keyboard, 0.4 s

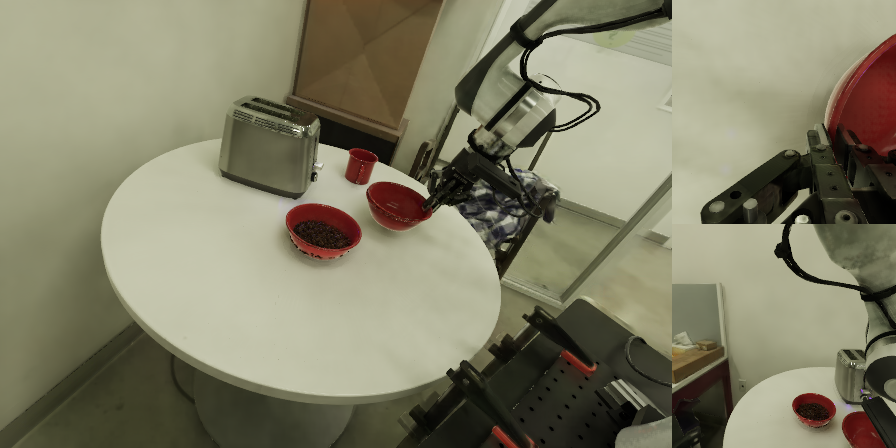R 322 370 691, -34 94 0, -94 -34 -3, 9. Camera 455, 13 56 82, 97 -23 0

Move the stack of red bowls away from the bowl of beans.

> r1 x8
